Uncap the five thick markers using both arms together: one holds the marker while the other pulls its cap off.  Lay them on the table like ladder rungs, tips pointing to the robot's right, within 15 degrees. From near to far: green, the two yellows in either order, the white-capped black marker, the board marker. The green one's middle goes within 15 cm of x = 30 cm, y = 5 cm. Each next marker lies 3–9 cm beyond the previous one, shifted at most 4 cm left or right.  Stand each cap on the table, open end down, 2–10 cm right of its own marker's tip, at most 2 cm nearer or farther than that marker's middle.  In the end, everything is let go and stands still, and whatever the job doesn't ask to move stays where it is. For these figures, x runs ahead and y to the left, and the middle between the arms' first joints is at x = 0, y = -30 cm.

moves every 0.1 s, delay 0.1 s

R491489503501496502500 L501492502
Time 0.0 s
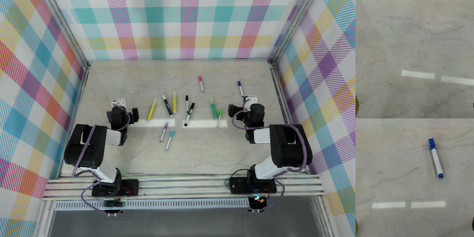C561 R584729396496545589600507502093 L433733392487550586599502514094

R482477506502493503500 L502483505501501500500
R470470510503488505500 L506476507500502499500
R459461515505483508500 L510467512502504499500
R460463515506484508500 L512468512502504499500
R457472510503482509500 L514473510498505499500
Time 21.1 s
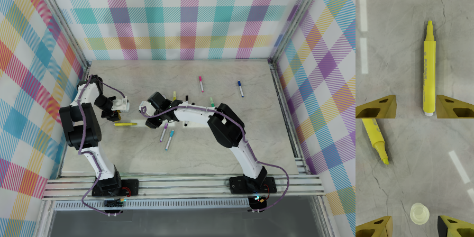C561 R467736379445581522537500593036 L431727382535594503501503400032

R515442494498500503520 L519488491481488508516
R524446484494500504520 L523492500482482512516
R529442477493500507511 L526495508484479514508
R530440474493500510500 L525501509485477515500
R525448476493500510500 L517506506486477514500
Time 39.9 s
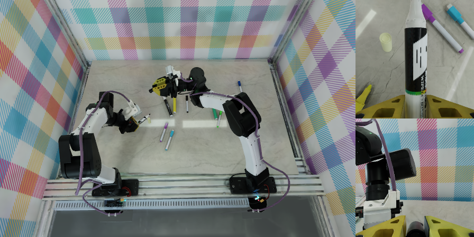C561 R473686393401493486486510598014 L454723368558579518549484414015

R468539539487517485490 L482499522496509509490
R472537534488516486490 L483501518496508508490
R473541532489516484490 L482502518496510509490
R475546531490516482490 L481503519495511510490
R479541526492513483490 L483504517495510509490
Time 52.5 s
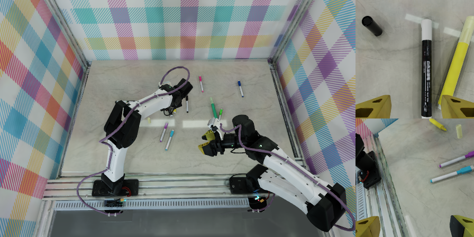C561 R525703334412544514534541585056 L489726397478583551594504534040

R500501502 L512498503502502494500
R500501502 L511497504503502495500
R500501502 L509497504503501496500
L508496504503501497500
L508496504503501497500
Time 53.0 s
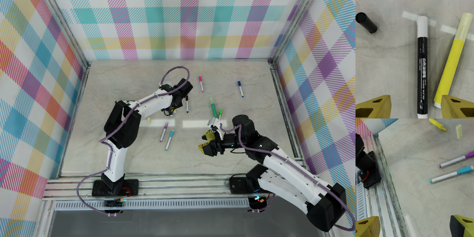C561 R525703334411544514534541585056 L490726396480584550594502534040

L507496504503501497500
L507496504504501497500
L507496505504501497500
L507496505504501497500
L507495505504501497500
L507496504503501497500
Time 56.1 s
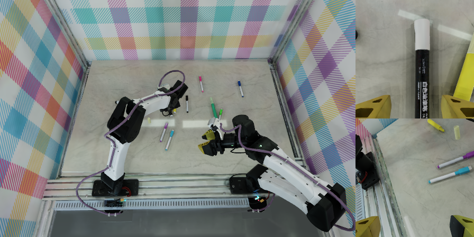C561 R525703334412545515535540585056 L488740404484585550594498534040

L501524512
L501523511
L501522509
L501522507499503500500
L501523503497503500500
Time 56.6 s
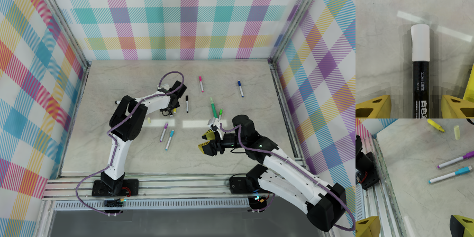C561 R525703334412545515535540585056 L487743407484585551594498533040

L500526499495503501500
L499529495494503502500
L498531492493503503500
L498534489491503503500
L497536486490503503500
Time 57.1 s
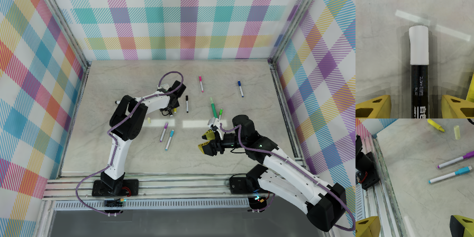C561 R525703334412545515535540585056 L487744407485585550594497533040

L497536486490503503460
L497536486490503503460
L497532488491503503483
L498532488491503503487
L498532488491503503487
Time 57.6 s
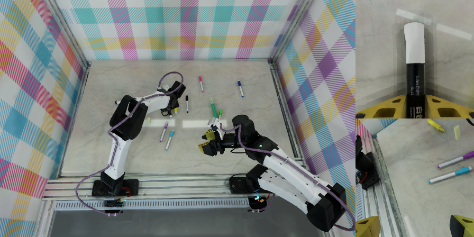C561 R525703334412545515535540585056 L487745407484585550594498533014

L498532488491503503487
L499518493495502503490
L501504498498502502490
L503492502501501502490
R500499499 L506479501502501501490
L510464500504501500490
L512450500505501500490
L512452502506500499490
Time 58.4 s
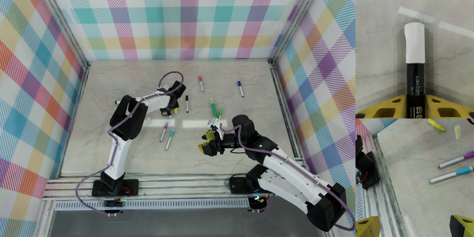C561 R525703334412545515534540585056 L487744405483587547595501532014

R500499501500500501500 L507447503506502497490
R500498502 L498447502504503495490
R499498502 L495451501503509491490
R498496502 L497454502504514486490
R497495502 L495461501505519484490
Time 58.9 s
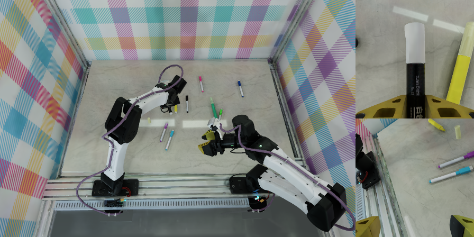C561 R525703334412545515534540585056 L488732404490587548596496528014

R497493503501499502500 L499468501506522483490
R497492504 L505470502509525483490
R497490504502498503500 L509467503512527482490
R496488503502498503500 L511463502515528483490
R495486503503498504500 L511459502518528483490
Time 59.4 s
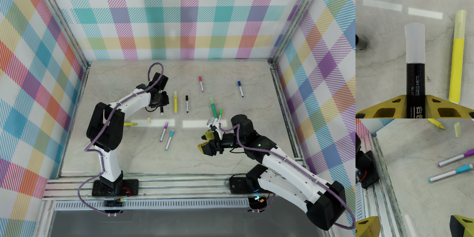C561 R525704334412546514535541584056 L481727400515588545598479507014

R488477510504495506500 L511457501521528484490
R481468516505493508500 L510457500522527484490
R474459524506490511500 L510457499524527485490
R471453528509489514500 L509456498526526486490
R479459520509490513500 L511460501523521489490
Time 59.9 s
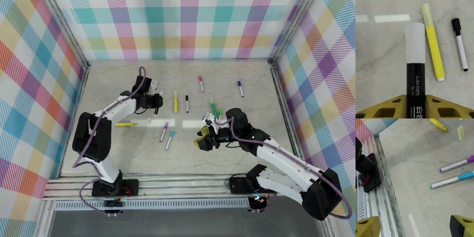C561 R520702340411545509531545584056 L479721395542578547591464478014

R479458521510489514500 L510459499524520490490
R477459524510487515500 L509458497526521490490
R480465521509489513500 L507463497523517492490
R480467524510489513500 L506461496525517492490
R480467526511487514500 L506459494527519492490
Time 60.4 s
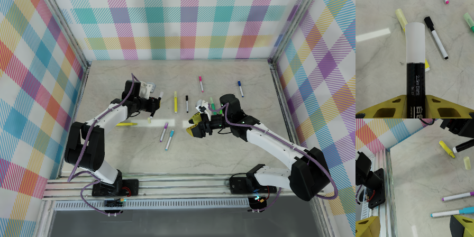C561 R512695349406535502519544588056 L478716391558566547581461456014

R483469524510489513500 L505463495524516493490
R483473527510488513500 L504462493526517493490
R483475528511487514500 L505461489528518494490
R485477526510489512500 L504465490525516495490
R486483529510488513500 L504464488527516495490
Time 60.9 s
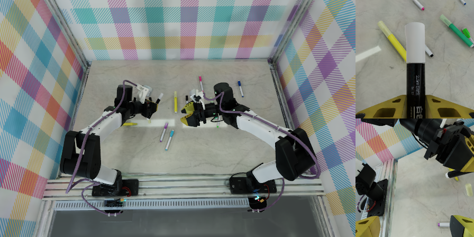C561 R505691360403525494505541591056 L477712385570554547570464438014

R487485530511487514500 L504463486529518495490
R489485527510489512500 L503468488525515495490
R491492528511488512500 L503467486527516496490
R491495529512487513500 L503466482530517496490
R493495525511488512500 L503470484526514496490
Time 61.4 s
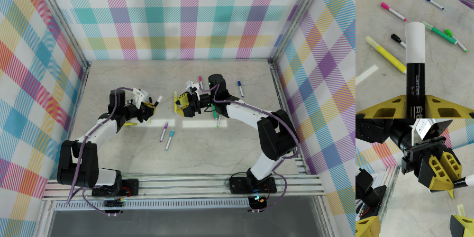C561 R500692371402516485491536593056 L475708379578542546559474423014

R490503521509488510500 L503470483527514497490
R486505517508487510500 L503470482528515497490
R475500511509491509500 L502473480528514498490
R468499501506495506500 L502474480527513498490
R465492491505497504500 L502480489520509499490
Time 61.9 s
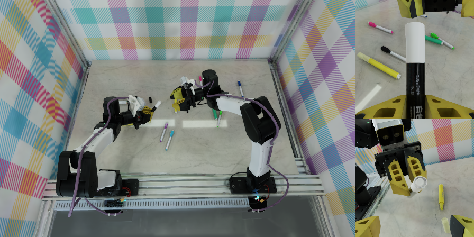C561 R494698380403508476479529594056 L474706372585531543548488413014

R464488492505499504500 L501486496513504501490
R469490500503502503500 L501490502508501501490
R476495506501504501500 L501490502507501501490
R480497508501504501500 L501490502507501501490
R483497508501504501500 L501490502507501501490
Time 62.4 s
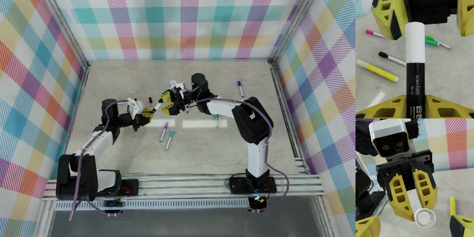C561 R482695374404506471474525593056 L474705370586528542545494411014

R485497507501503501500 L501490502507501501490
R486498507501503500500 L501490502507501500490
R491496507501502501500 L501490502506501500490
R496494506 L501490502506501500490
R501494506501500501500 L501490502506501500490
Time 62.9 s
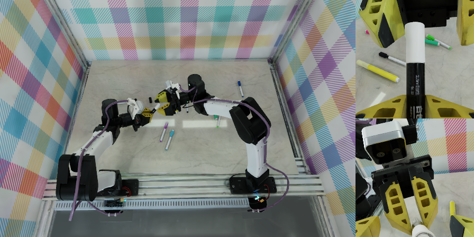C561 R478695373404506472474524594056 L474705370586528542545494411014

R501495506 L501490502506501500490
R500495506 L501490502507501500490
R499495505 L501490502506500500490
R499495505 L501491502506500500490
R500495506 L501492501505500500490
R500495506 L500492501505500500490
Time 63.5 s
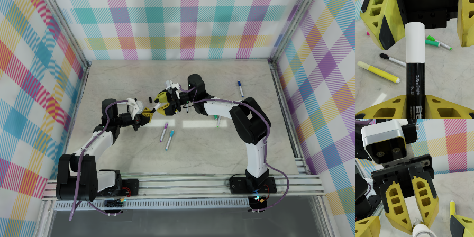C561 R478695373404506472474524594056 L474705370586527542545495411014

R499495506 L500492501505500500490
R499495505 L501492501505500500490
R499495505 L501493501505501500490
R499495506 L501493501505500500490
R500495506 L500493501504500500490
R500495506 L501493501504500500490
R499495506 L501493501504500500490
R499495505 L501493500504500500490
R499495505 L500493501504500500490
R499495506 L500493501504500500490
R500495506 L500493501504500500490
R500495506 L501493501504500500490
R499495506 L501493501504500500490
R499495505 L501493501504500500490
R499495505 L500493501504500500490
R499495506 L500494501504500500490
R500495506 L500494501504500500490
R499495506 L501495501504500500490
R499495505 L501495500503500500490
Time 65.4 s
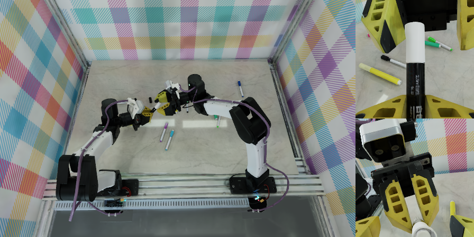C561 R478695373404506472474524594056 L474704371586527543545497411014

R499495505 L500495500
R500495506 L500496500
R500495506 L500496500
R499495506 L500497500
R499495505 L500497500
R499495505 L500497500
R500495506 L500497500
R501495506 L500497500
R501495507 L501497500
R501495506 L501497500
R502495507 L500497500
R502495507 L500497500
R502495507 L500497500
R502495507 L500497500
R502495507 L500498501
R502495506 L500498501
R502496504 L500498500
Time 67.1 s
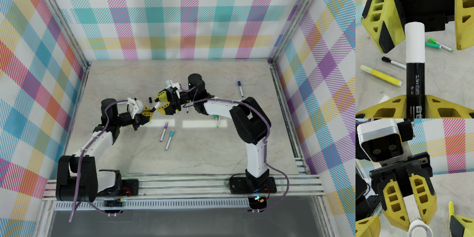C561 R479693374404505473475523594056 L474703371586526543545498411014

R501500501 L500498500
L500498501
L500498501
L500498501
L499498501
L499498501
hold
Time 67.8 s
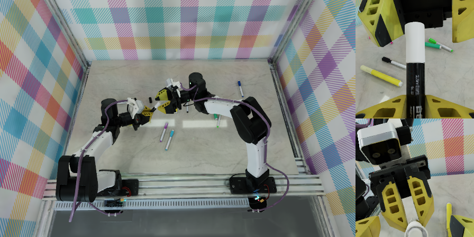C561 R479693375404505472474522594056 L474703371586526543545498411014

hold
hold
R500502501
hold
hold
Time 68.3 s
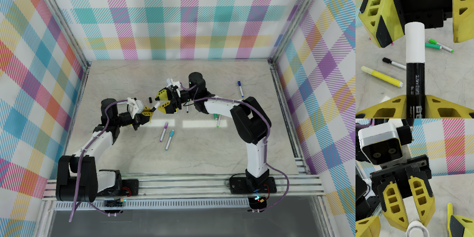C561 R479693375404505472474523594056 L474703371586526543545499411014

hold
hold
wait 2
R500501500500501500460
R500502500500501500460
R500501500500500500464
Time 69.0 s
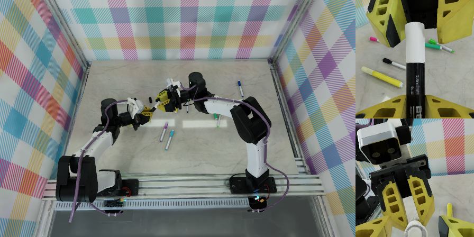C561 R479693375404505472474523594027 L474703371586525543545499411014

R500501500500500500484
R500501500500501500488
R500501500500501500488
R500501500500501500488
R502494504502502502490 L499508498496499501490
R504487508505503504490 L497516496492498502490
R507477512508504506490 L494528493486496502490
R510467517511506509490 L491539490481494503490
R514456521515507512490 L489551485475493504490
R517445525519509514490 L486561481469491505490
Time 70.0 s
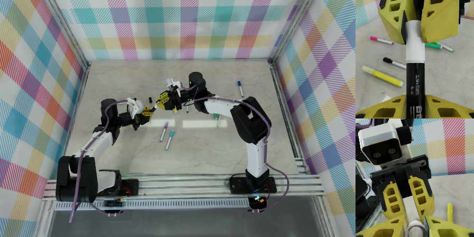C561 R480693375404505473474522594014 L473704371585527545547498412014

R514443526519510514490 L486565480467491506490
R505447516516509511490 L490553484472494505490
R490468510510508504490 L488532502483496508490
R479485512505509499490 L485519515490499511490
R473497514501510496490 L484506525496501512490
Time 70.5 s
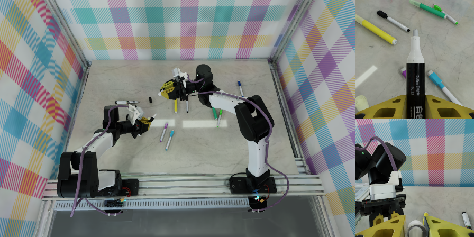C561 R483683386402501482482507598014 L469721367579546540554478419014

R468514517497512491490 L482501530499504514490
R466531522494514487490 L481506526498505515490
R468538524493515485490 L481512520496506515490
R471541523494516483490 L479516517494508516490
R473541521496516482490 L478517516493510516490
